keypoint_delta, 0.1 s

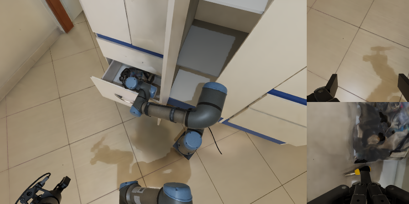R -92 1067 600, 13 91 39, 28 -42 87, 1. L -462 827 -78, -38 87 31, 65 1 76, 88. Camera 1301, 0 91 41, 100 0 0

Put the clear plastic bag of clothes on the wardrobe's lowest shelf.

R499496498499499503497503495
